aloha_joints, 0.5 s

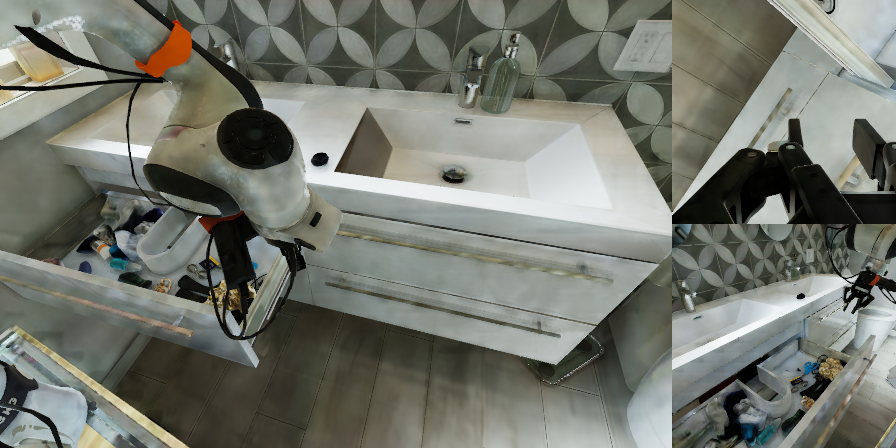R joints -13 7 -17 -145 50 149 -32, 428 -203 -25, 27 25 -93, 61 70 37, 39. Camera 125 -499 450, 60 37 -71, 48 -88 -6
[-0.228, 0.118, -0.296, -2.523, 0.879, 2.595, -0.553, 0.44]

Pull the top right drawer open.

[-0.437, 0.536, -0.267, -2.048, 1.300, 2.257, -0.460, 0.41]
